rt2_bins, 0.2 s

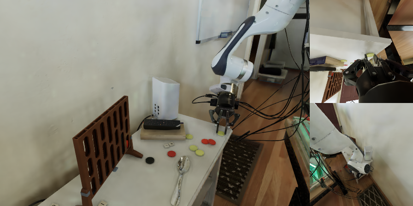R 324 -258 15, 0 71 -71, -100 0 1, 30. Camera 327 560 507, 32 -85 -42, -93 -36 0

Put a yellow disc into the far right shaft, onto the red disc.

0 127 127 131 128 127 129 254
